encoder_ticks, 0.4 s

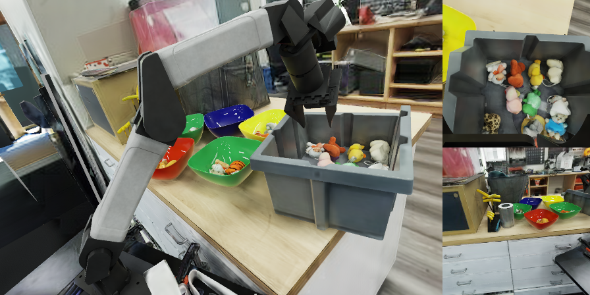R joints -38 133 140 -67 -15 -33, 425 -309 179, 53 -9 -84, -5 -100 8, 57. Camera -103 -418 437, 71 52 -46, 48 -85 -22
1613,3567,3645,1281,1879,1677,57

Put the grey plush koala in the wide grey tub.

1649,3463,3629,1246,1849,1759,57
